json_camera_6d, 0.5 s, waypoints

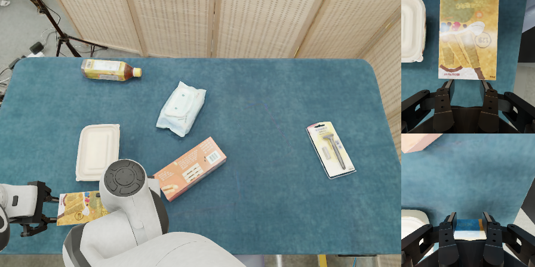R -231 203 733, -30 39 87, 9 92 -38, 40. L -411 213 719, 18 34 92, 10 93 -36, 40. Camera 844, 1 -37 -93
{"right": {"position": [-0.231, 0.203, 0.733], "rotation": [0.948, 0.035, 0.315, 0.092, 0.921, -0.378], "gripper": 0.040}, "left": {"position": [-0.411, 0.213, 0.719], "rotation": [0.980, -0.153, -0.130, 0.097, 0.927, -0.361], "gripper": 0.040}}

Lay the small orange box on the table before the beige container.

{"right": {"position": [-0.246, 0.214, 0.750], "rotation": [0.945, 0.039, 0.325, 0.091, 0.922, -0.375], "gripper": 0.040}, "left": {"position": [-0.411, 0.226, 0.740], "rotation": [0.978, -0.153, -0.142, 0.091, 0.925, -0.369], "gripper": 0.040}}
